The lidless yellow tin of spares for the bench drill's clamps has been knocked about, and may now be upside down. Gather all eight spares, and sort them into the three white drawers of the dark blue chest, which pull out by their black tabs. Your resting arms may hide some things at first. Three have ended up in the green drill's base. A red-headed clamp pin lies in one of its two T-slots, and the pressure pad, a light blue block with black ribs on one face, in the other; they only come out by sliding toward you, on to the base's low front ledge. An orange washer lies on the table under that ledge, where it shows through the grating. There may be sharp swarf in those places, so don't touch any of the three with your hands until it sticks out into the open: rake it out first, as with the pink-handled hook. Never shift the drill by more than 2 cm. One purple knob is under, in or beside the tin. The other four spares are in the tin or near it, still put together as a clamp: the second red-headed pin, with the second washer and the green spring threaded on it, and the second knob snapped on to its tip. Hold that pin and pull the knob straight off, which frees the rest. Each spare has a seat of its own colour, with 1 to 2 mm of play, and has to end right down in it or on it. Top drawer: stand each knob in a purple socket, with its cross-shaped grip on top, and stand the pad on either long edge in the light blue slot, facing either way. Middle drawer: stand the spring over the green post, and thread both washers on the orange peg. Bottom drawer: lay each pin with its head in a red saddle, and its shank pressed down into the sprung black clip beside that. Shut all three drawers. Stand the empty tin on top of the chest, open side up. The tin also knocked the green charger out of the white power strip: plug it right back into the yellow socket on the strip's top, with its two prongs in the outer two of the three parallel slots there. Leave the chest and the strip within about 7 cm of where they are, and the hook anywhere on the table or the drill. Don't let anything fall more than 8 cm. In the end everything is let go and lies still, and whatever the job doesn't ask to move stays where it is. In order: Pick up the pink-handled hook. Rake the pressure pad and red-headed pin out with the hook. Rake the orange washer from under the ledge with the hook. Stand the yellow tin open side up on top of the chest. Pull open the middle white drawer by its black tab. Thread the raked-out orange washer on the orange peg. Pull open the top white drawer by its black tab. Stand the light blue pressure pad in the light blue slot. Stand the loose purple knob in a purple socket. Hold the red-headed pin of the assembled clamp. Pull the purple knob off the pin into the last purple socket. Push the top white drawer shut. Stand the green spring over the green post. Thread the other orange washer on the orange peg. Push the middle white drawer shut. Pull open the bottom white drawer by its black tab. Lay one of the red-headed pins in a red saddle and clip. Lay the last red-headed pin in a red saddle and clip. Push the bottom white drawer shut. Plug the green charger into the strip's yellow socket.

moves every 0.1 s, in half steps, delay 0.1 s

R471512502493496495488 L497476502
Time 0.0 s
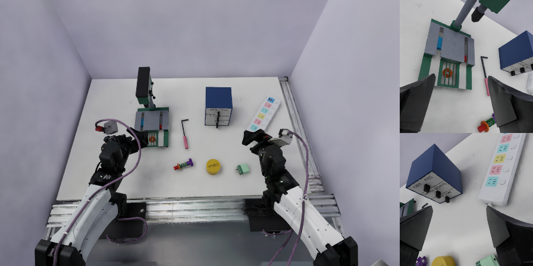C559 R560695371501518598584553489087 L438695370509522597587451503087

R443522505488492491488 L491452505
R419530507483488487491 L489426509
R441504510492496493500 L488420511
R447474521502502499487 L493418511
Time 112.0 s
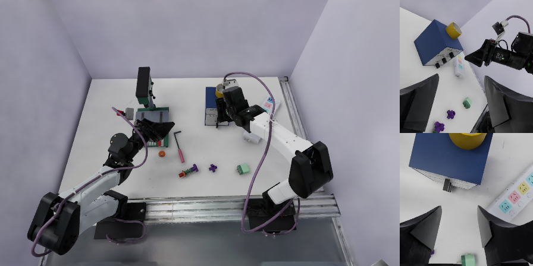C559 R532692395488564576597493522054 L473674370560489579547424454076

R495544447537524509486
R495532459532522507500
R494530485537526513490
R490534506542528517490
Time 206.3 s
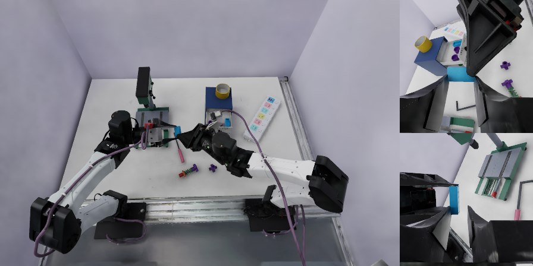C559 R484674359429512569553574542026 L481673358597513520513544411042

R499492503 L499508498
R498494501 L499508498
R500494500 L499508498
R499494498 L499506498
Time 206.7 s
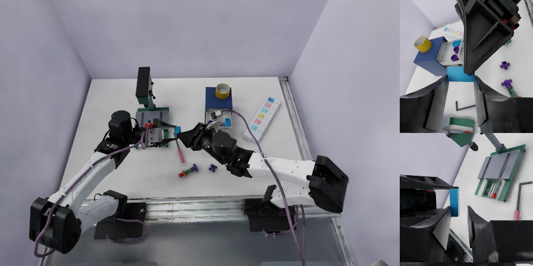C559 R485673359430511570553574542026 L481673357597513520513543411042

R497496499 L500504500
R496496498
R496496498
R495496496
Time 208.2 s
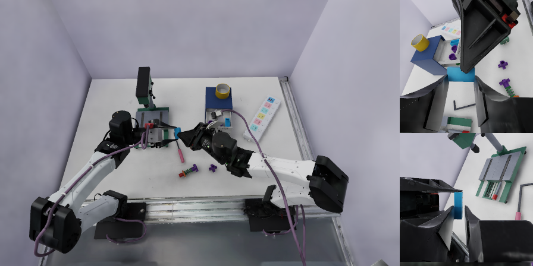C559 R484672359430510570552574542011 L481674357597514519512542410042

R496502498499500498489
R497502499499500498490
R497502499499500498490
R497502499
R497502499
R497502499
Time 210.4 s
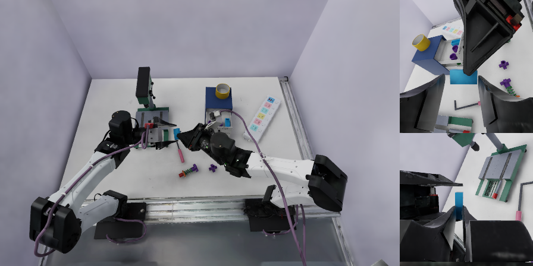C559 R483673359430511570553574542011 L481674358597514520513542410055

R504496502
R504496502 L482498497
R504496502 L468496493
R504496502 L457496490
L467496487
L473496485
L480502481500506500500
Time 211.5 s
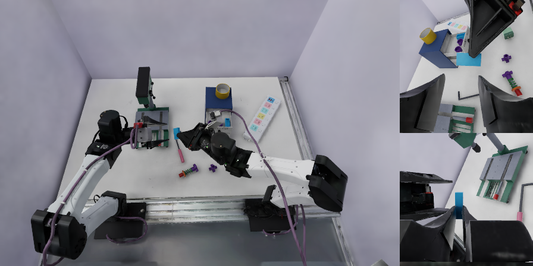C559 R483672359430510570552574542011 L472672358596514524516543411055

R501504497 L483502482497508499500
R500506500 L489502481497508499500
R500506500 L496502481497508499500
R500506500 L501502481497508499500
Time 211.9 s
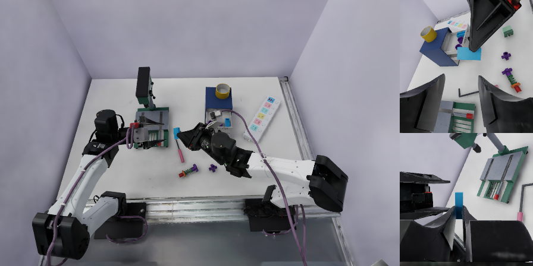C559 R483672359430510570552574542011 L470672357596514523515543411055

R499506498 L500504484497506499500
R500506500 L501502486497506499500
R501504502 L501502486499506498500
R501504502 L500500488
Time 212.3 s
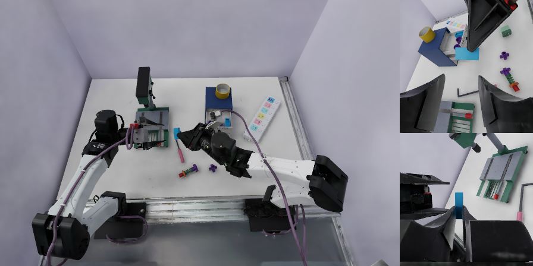C559 R484672359430510570553574542011 L470672356596515522514543411055

L501500493
L500502496
L500504500
L500504500
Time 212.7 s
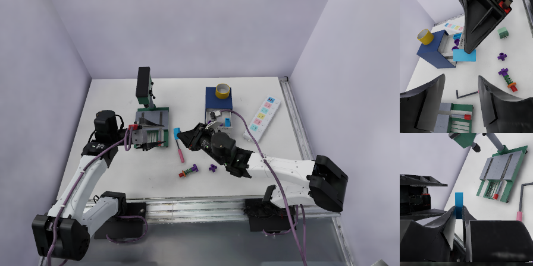C559 R484672359430510570553574542011 L470672355597514520513543411055

L499504503
L499504503
L499504503
L499504503
L501504502
L501504502
hold
R523494517495506487490
R545486534492510474490
R550480539492512474490
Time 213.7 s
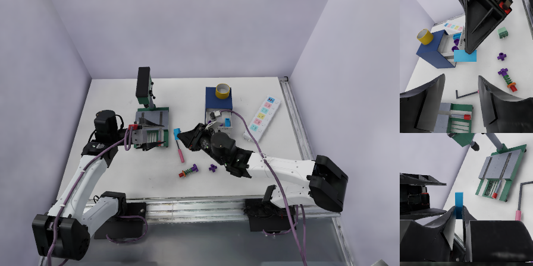C559 R485674359431516570557572540011 L470672355597514520513542410055

R561470546492514470490
R568486542490514462490
R578506548486514451490
R586516550485514446490
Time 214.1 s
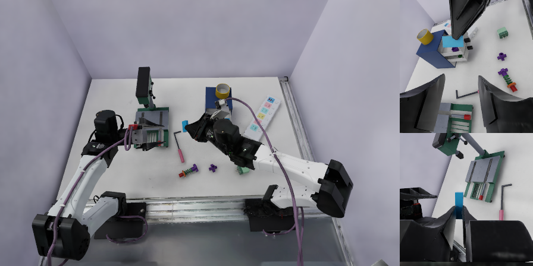C559 R493669367439527575568566531011 L470672355597514520513543410055

R589526548483514443490
R588538546482514441490
R587550547481514439490
R588554546480514440490 L499504498
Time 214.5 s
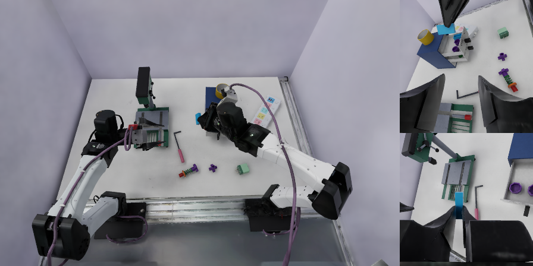C559 R505671376454545577584550521011 L470672355597513520513543411055

R568542530486510455490 L499504498
R569538532489510456490
R573536535489512456490
R562524536493512463490
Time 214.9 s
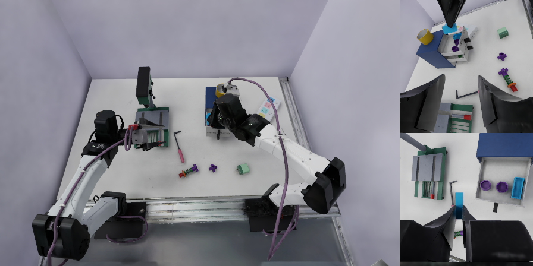C559 R514678380467560573593534514011 L470672355597514520513543410055

R569530544493514460490
R574536541494514457490
R567530540494514462490
R567534540495514464490
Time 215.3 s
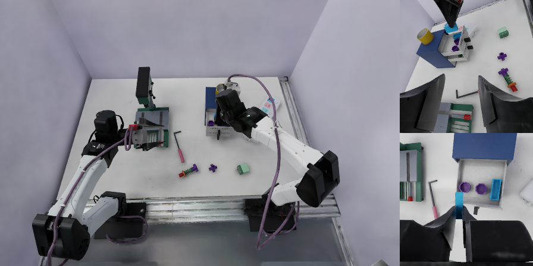C559 R522684385481568571598519508011 L470672355597514521513543410055

R559534535497512467490
R556530533499512470490
R552528530500512472490
R542518525502510478490
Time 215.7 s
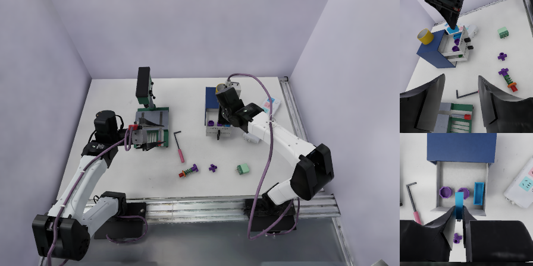C559 R527689389491572569600509504011 L470672355597514521513543411055

R536518519502508483490
R532518516503508485490
R532522516502508487490
R529522514502508487490
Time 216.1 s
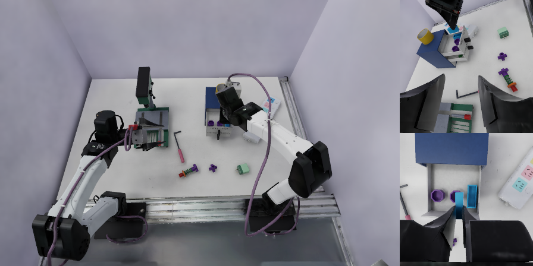C559 R529690390494572570600505503011 L470672355597514521513543411055

R528528512500508488490
R527532510500506488490
R527534510500506488490
R528536509500508488490
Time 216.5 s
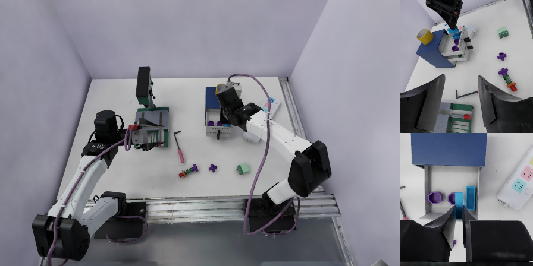C559 R530693390495572569600505503011 L470672355597514521513542410055

R527528510501508490490
R524520509501506490490
R524516509502506492490
R522514510501506490490
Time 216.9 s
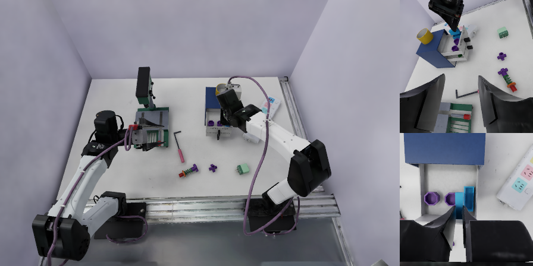C559 R531694391495572569600504502011 L470672355597514521513542410055

R523514508501506490490
R522514506501506490490
R519514505501506490490
R515510503501504493490
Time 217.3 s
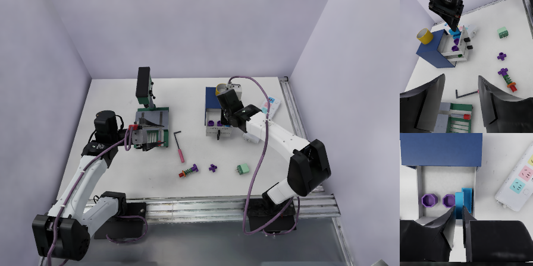C559 R532696391498572570600502501011 L470672355597514521513542410055

R508504502
hold
hold
hold
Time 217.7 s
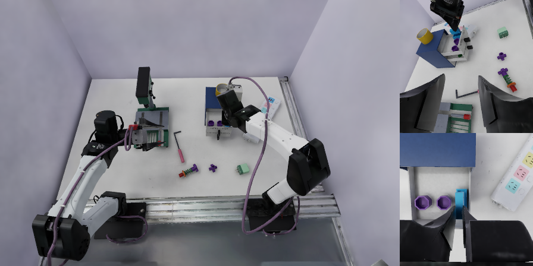C559 R534696392501571570600500500011 L470672355597514521513542410055

hold
R502504499
R504510500
R504510500
R503504501
R497498502
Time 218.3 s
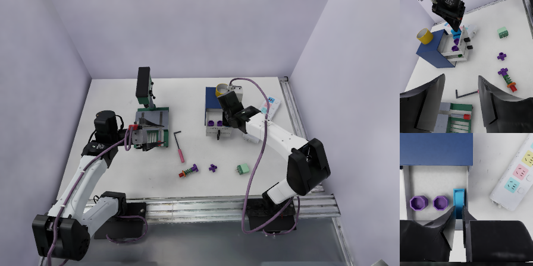C559 R535698392502572569600499499011 L470672355597514521513542410055

R496496500
R496496500
R496496498
R496496498
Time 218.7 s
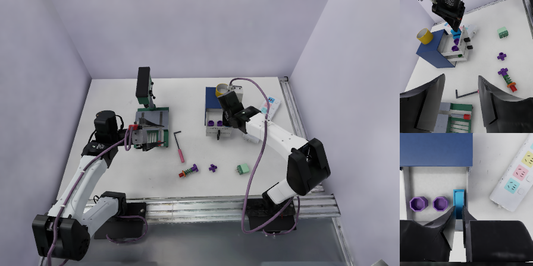C559 R535698392501572570600499499011 L470672355597514521513542410055

R497496499
R496496498
R496496498
R497496499
R497496499
R497496499
R497496499
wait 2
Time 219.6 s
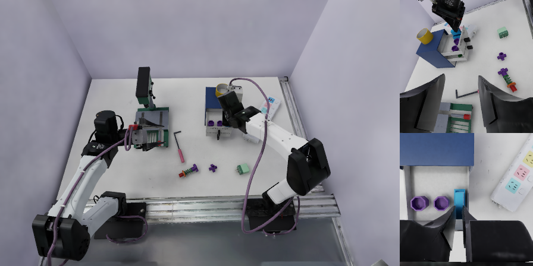C559 R534698392500572570600500500011 L470672355597514521513542410055

hold
R500500500
R500504500
R500506500
R500510500
R500514500
R499514503
R499518503
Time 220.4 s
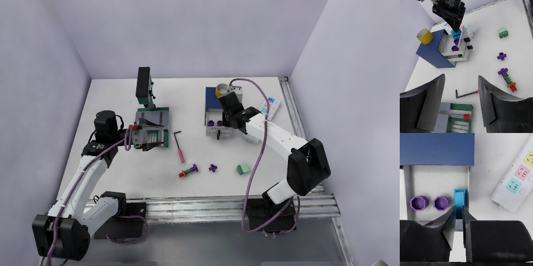C559 R534699392500572570600500500011 L470672355597514521513542410055

R499520503
R501520502
R501516502
R500512500
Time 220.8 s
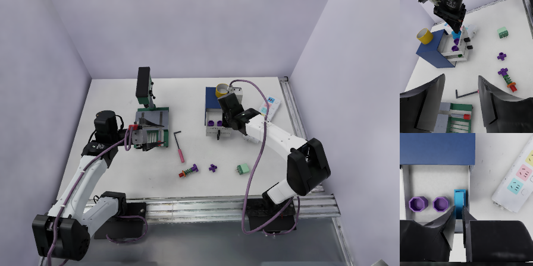C559 R534700392500571570600500500011 L470672355597514521513542410055

R501512502
R500512500
R500510500
R501506502
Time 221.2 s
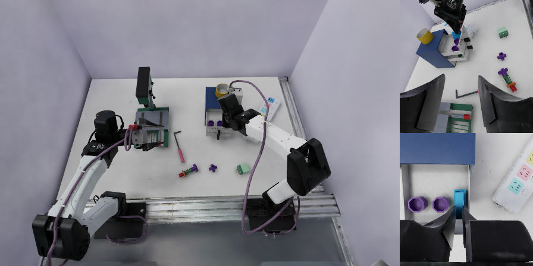C559 R534701392500571570600500500011 L470672355597514521513542410055

R500506500
R500506500
R500506500
R500506500
hold
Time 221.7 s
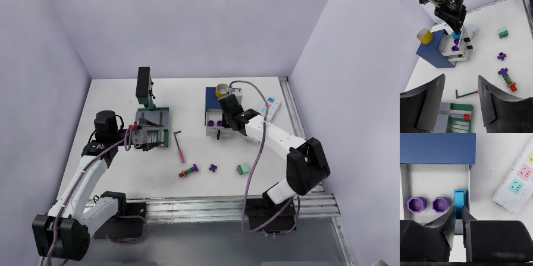C559 R534702392500571570600500500011 L470672355597514521513542410055

hold
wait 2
R500498500500500500522
R500498500500500500522
R500498500500500500520
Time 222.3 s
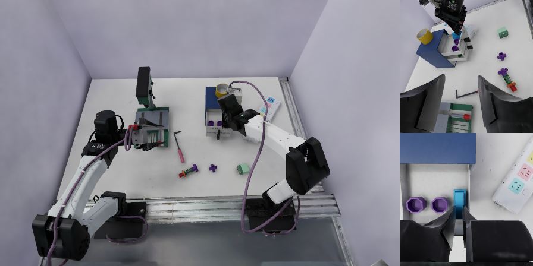C559 R534702392500572570600500500030 L470672355597514521513542410055

hold
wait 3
R497476490
R494456478
R487426457498502501500
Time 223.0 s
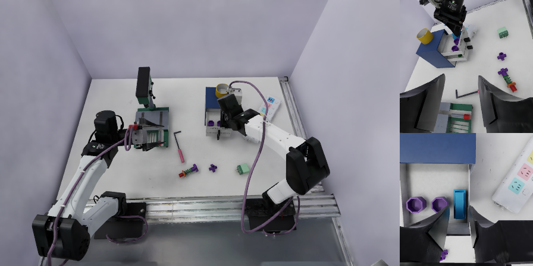C559 R535702391501573569600499500032 L470672355597514521513542410055

R481396442498504504500
R471398425497510506500
R474424409491516505500
R481460398485520502500
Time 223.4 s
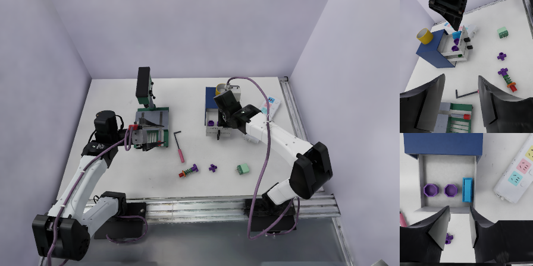C559 R529690383498573568600502501032 L470672355597514521513542410055

R495484418486518499500
R498498423487520498507
R495508427489522501507
R488516419489522501506
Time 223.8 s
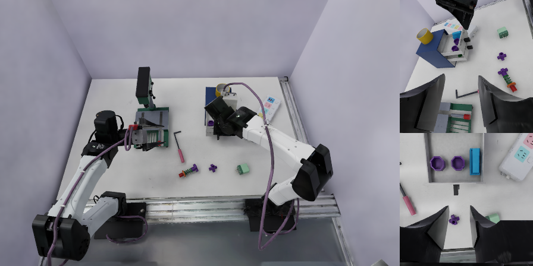C559 R526691372503579561600500495039 L470672355597514521513542410055

R487514434492518502500
R494530437491520500500
R499546438492522498500
R497564430488520495500
